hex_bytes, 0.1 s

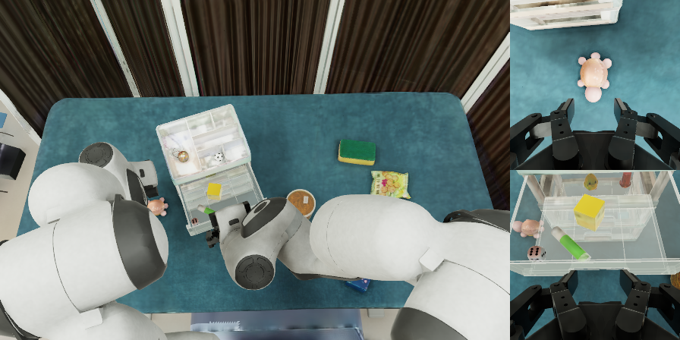R -85 982 352, -21 80 56, 94 0 34, 55. L -348 1038 437, -3 99 10, 29 11 -95, 50. Camera 1129, -2 89 46, 100 2 0

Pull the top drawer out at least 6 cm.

7F98047EE7FE7F87F86648008008008008008006A4
